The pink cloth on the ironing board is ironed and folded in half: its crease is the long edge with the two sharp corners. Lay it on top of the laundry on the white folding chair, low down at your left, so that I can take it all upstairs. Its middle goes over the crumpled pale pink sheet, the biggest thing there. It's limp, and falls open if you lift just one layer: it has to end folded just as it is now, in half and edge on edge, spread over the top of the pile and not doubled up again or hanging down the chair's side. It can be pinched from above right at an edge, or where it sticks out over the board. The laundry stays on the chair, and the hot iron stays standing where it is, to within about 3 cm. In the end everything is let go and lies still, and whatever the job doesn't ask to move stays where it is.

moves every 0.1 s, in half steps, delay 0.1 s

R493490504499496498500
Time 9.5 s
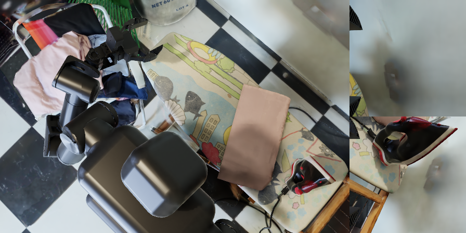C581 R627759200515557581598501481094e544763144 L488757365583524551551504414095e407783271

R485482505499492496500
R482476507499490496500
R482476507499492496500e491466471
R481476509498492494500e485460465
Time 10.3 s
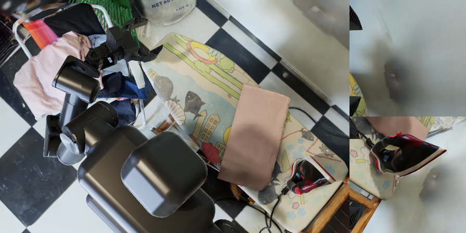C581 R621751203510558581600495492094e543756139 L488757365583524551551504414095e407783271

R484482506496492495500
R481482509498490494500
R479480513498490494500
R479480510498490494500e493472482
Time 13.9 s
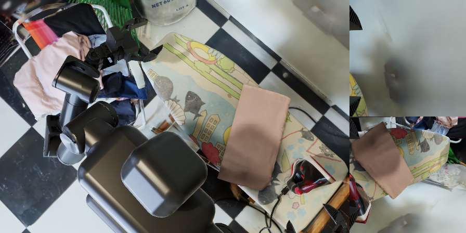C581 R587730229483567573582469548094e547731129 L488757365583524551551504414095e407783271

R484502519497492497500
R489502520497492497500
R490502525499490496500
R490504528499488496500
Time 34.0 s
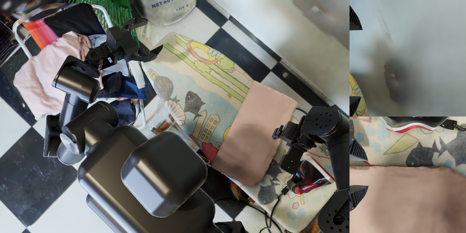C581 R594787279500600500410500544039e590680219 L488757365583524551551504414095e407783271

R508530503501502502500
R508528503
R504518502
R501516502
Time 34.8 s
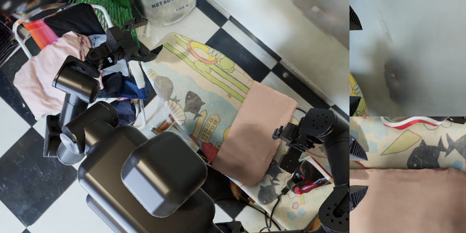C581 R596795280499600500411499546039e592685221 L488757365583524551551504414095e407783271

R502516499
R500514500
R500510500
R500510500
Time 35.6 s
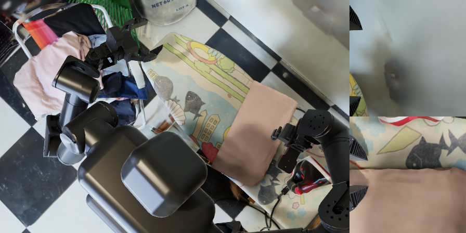C581 R596799280499600500411500546039e593687222 L488757365583524551551504414095e407783271

R500510500
R498510501
R498508501
R500508500
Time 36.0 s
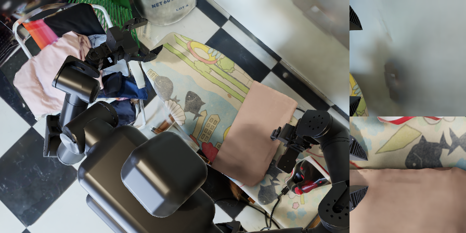C581 R596801280499600500411500546039e593688222 L488757365583524551551504414095e407783271

R500510500
R498508501
R497508500
R500508500
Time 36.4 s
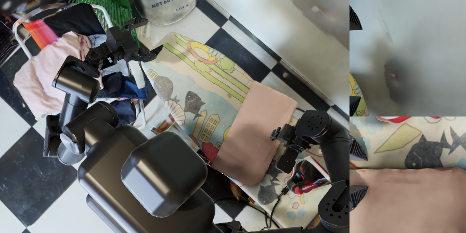C581 R596802280500600500411500546039e593689222 L488757365583524551551504414095e407783271

R499510498
R499506498
hold
hold
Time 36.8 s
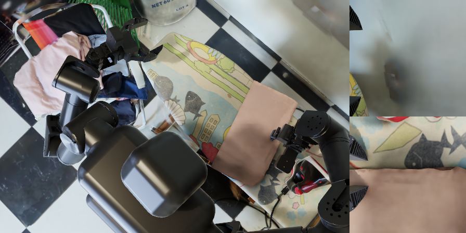C581 R596803280500600500411500546039e593689223 L488757365583524551551504414095e407783271

hold
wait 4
R498502501500500500461
R498502501500500500461
R504502499499500498470
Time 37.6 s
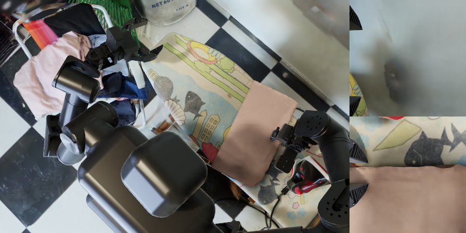C581 R595803280499600501411499546023e593689223 L488757365583524551551504414095e407783271

R503500497500500500487
R502500496497500500488
R503500497497500500488
R505502496499500498491
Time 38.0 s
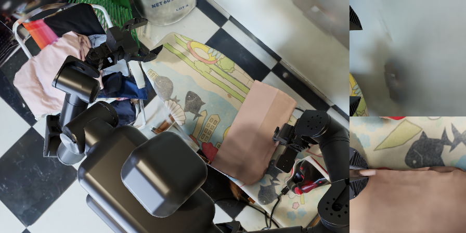C581 R595803280499600500411499546010e593689223 L488757365583524551551504414095e407783271

R505502496499502498492
R505502496499502498492
R505502496500500500492
R505502496
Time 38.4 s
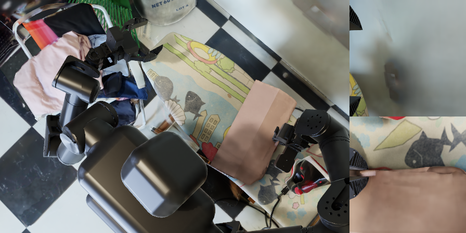C581 R595803280499600500411499546010e593689223 L488757365583524551551504414095e407783271

R505500496
R505500496
R503500497
R503500497
R503500497
R503500497
R503500497
R503500497
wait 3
R502488499
R500476500
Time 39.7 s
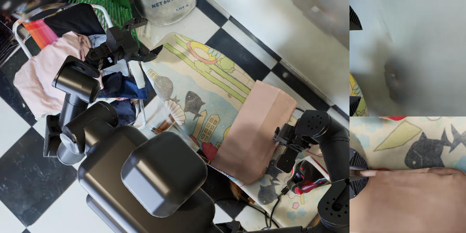C581 R596802280499600500411499546009e593689223 L488757365583524551551504414095e407783271

R497476503
R494472508
R492468509
R491464511
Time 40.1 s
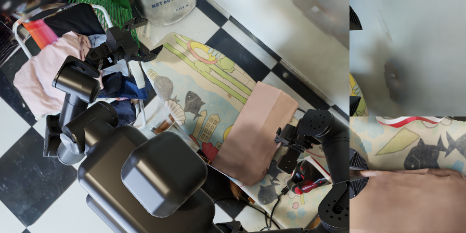C581 R596798279499600499411500546009e593687222 L488757365583524551551504414095e407783271

R491470511
R491470511
R491468511
R489466512
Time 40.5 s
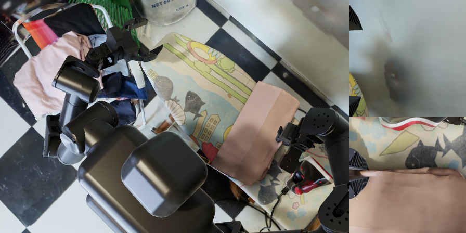C581 R595793279499600499411500546009e592684221 L488757365583524551551504414095e407783271

R489466512
R489464512
R489472512
R489472512
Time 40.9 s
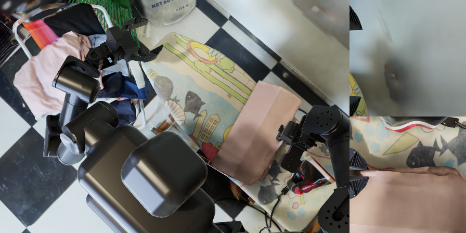C581 R594788280499600499411500546009e590681220 L488757365583524551551504414095e407783271

R486468512
R486466515
R486466515
R486466512
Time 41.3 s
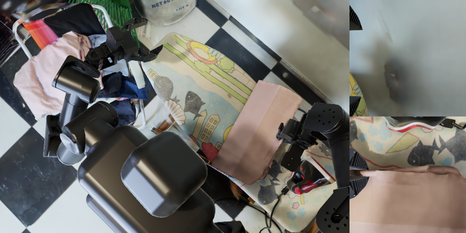C581 R593783280499600499411500546009e589678220 L488757365583524551551504414095e407783271

R488464513
R488468513
R488468513
R485468513
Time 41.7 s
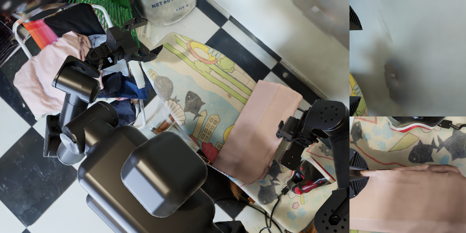C581 R591777281499600499411499546009e587675220 L488757365583524551551504414095e407783271

R483466514
R485468513
R485468513
R485466513
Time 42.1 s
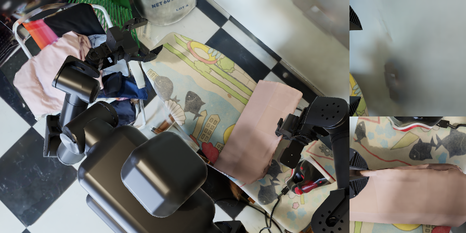C581 R589772282499600499411499546009e585673220 L488757365583524551551504414095e407783271

R485466516
R489478512
R489478512
R485472513
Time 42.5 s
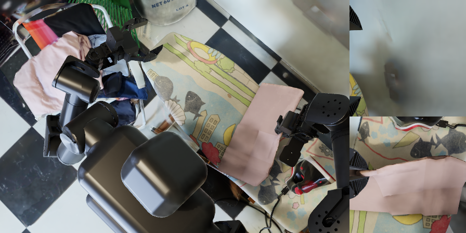C581 R587768283499600499411500546009e583670221 L488757365583524551551504414095e407783271

R482468516
R482468516502502499492
R482468516
R483468514
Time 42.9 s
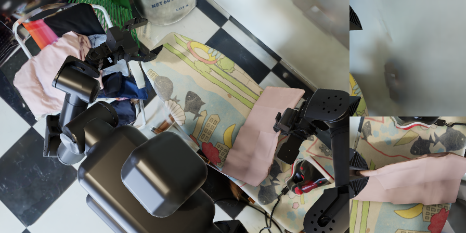C581 R584763285499600499412500547009e580667222 L488757365583524551551504414095e407783271

R483468514
R488476513
R486476515502502499492
R482474516
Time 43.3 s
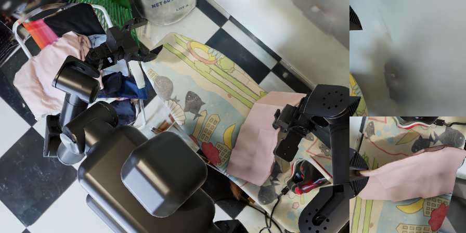C581 R582758286500600498412501547009e578665223 L488757365583524551551504414095e407783271

R479470518502504499492
R480470517
R482470519502504499492
R480470517502506499492
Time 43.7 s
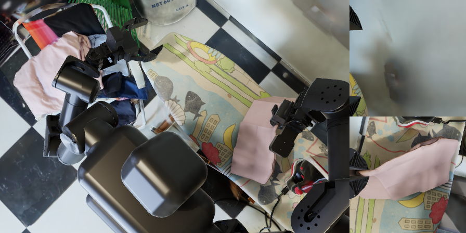C581 R579754288501600498413502550009e574662224 L488757365583524551551504414095e407783271

R480470517e490492501
R485474516502504499492e499498498
R483484517503506500492
R483494517503506500492
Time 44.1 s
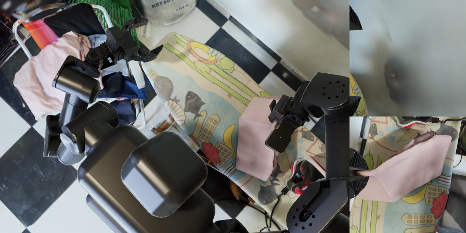C581 R577749290502600497415503553009e572660225 L488757365583524551551504414095e407783271

R485496513501506502492
R486494512501506502492e504504499
R489494512e509506495
R482496513503504503492
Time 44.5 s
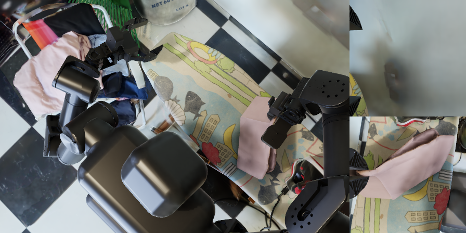C581 R576749292503600497418504557009e572660225 L488757365583524551551504414095e407783271

R484496512501504502492
R488496510501504502492
R488494510503504500492e507504496
R488494510503504500492e510506494
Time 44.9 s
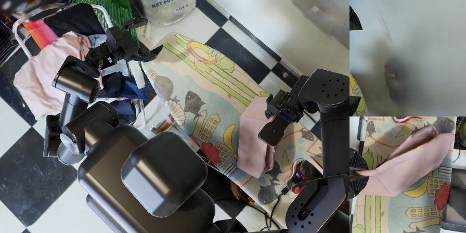C581 R575749293503600497420504559009e572661225 L488757365583524551551504414095e407783271

R484496512503504503492
R485496510
R488496510501504502492
R486496512501506502492
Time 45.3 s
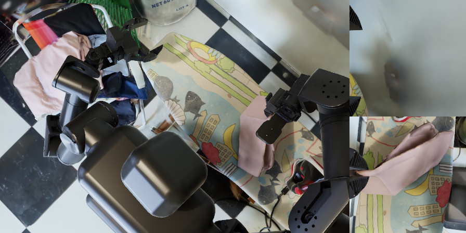C581 R574748294502600497421504562009e573661225 L488757365583524551551504414095e407783271

R488496510e507506499
R489494509500502500492e510508496
R487496509
R488496508
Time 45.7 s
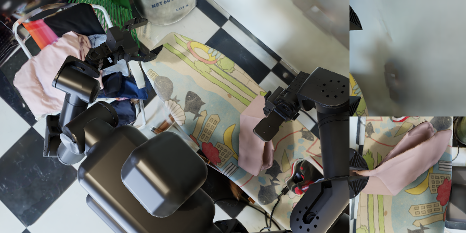C581 R573748295503600496423505564009e574662225 L488757365583524551551504414095e407783271

R491496508
R492496507
R492496507
R494498505
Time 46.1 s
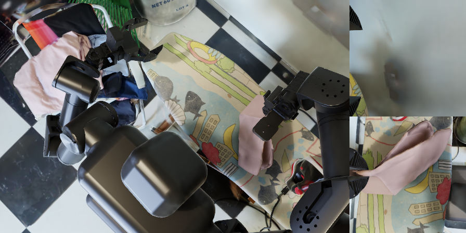C581 R573748295503600496423504564009e574662225 L488757365583524551551504414095e407783271

R495498504
hold
hold
hold
R498488501497502497492
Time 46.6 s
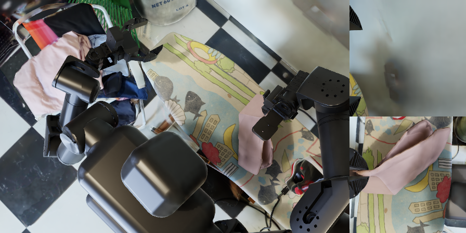C581 R572748295502600497423504564009e573662225 L488757365583524551551504414095e407783271

R498476504495504494492
R504470505494504490492
R504478502496502493492
R501482507496508493492e501502504
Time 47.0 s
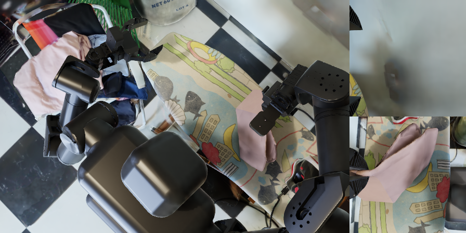C581 R571744296505600494425508565009e571661227 L488757365583524551551504414095e407783271

R499480511493516492492e499504508
R493484514496514495492
R494494518497522497492
R493498522499534498492
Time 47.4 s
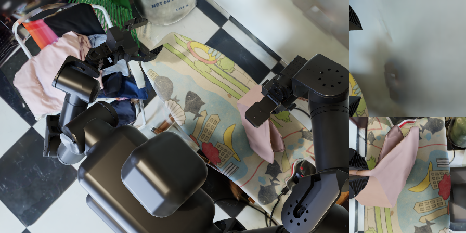C581 R570741299508599490433513573009e570661229 L488757365583524551551504414095e407783271

R499498514499522498492e507506502
R499498511499522498492e513510499
R492502518500532500492
R490502519499536498492
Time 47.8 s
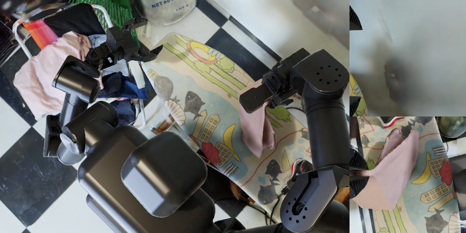C581 R569740303506599488449513585009e569661230 L488757365583524551551504414095e407783271

R493500517497536500492
R496500517497538500492e502506509
R497500518499538498492e505510509
R487502519500538500492
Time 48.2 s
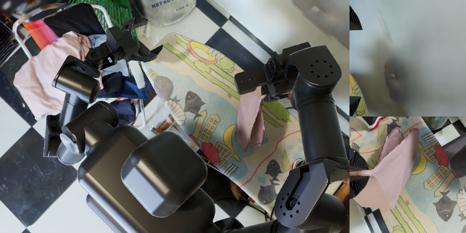C581 R568740307503599486475514596009e567661233 L488757365583524551551504414095e407783271

R490500516497536500492
R495500510499520498492e504508507
R501498510499520498492e511512504
R494502511500526503492
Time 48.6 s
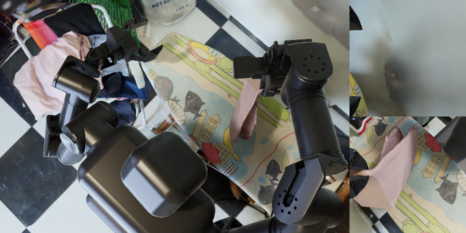C581 R567740311501599486496514599009e566661235 L488757365583524551551504414095e407783271

R494502511498522501492
R495500510499520498492
R495500510499522498492e505510509
R498500510500520500492e512514508
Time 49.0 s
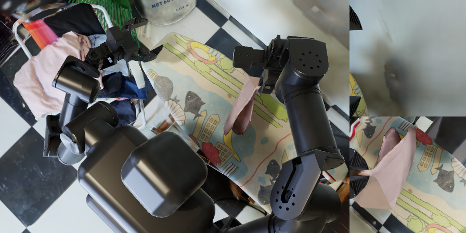C581 R565740313498599485513515598009e565662237 L488757365583524551551504414095e407783271

R494502508500516503492
R495500507498516501492
R497500508500514500492
R498500507500512500492e508512506
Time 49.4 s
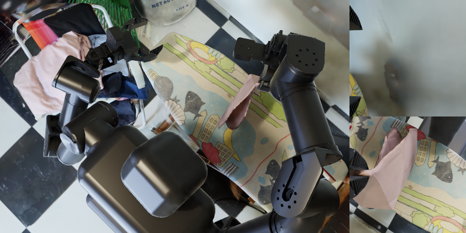C581 R565740315495599486525515596009e566664239 L488757365583524551551504414095e407783271

R498500507500512500492e511514506
R494500505498512501492
R497500505498512501492
R497500505498510501492
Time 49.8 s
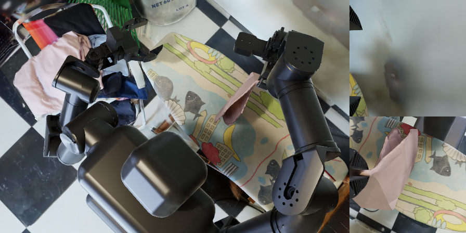C581 R564740316494599486533515593009e567666240 L488757365583524551551504414095e407783271

R498502504500510500492e508512506
R498502504500512500492e511514506
R494502505498512501492
R497500505498512501492
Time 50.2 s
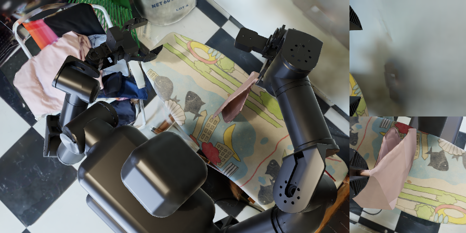C581 R564740318493599487541515590009e567667242 L488757365583524551551504414095e407783271

R497500505498510501492
R498500504500510500492
hold
Re508510501
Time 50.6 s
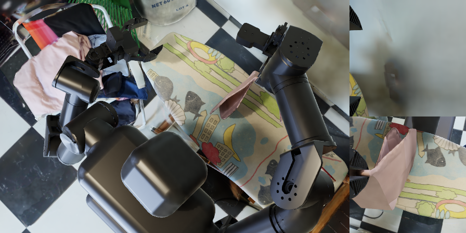C581 R563740319492599487548515587009e566668243 L488757365583524551551504414095e407783271

Re511510501
R496502498
hold
hold
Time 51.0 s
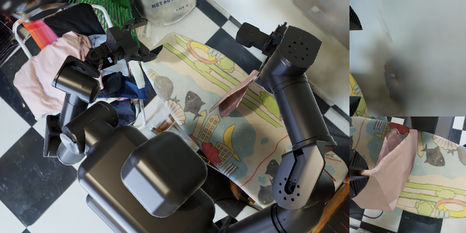C581 R563740319492599487548515587009e567669243 L488757365583524551551504414095e407783271

hold
hold
hold
hold
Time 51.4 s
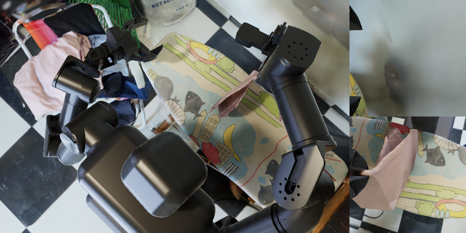C581 R563740319492599487548515587009e567669243 L488757365583524551551504414095e407783271

hold
R493494504
R482488510502500499492
R476484515
R476482515504498499492
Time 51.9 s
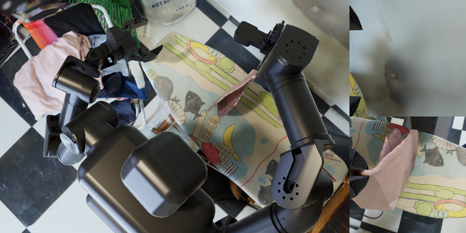C581 R561739320492599487548515586009e566669244 L488757365583524551551504414095e407783271

R478482514506500498492e495500504
R476488515
R469498513503498500492
R471502512
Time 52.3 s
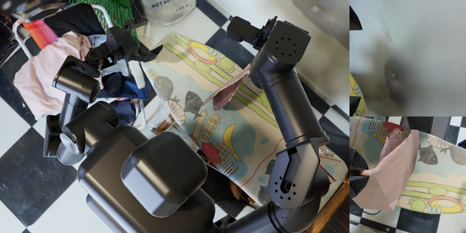C581 R557736322494599490548512587009e565668245 L488757365583524551551504414095e407783271

R471500512503500497492
R472500514
R472500514503500497492e496508511
R472500514506500498492e501510510
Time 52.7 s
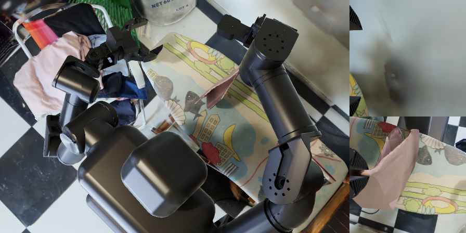C581 R551737325495599491548510587009e562668248 L488757365583524551551504414095e407783271

R465506509
R469504511
R475504508502498499492
R490514506
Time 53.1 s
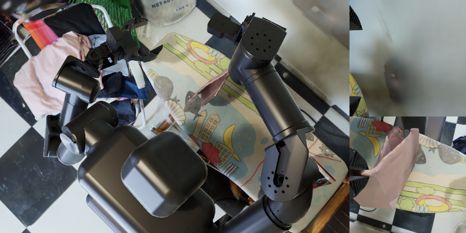C581 R546737326495600493548509587009e561670250 L488757365583524551551504414095e407783271

R500524503
R502528499e521524506
R512522495e528522499
R513518491
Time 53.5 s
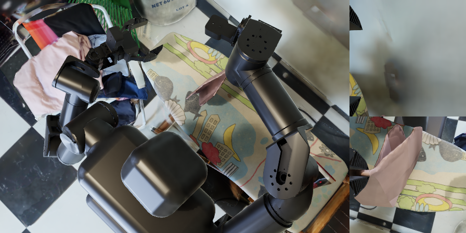C581 R546741327497600494548507587009e562672251 L488757365583524551551504414095e407783271

R521516490
R523516490
R518512493
R518510493
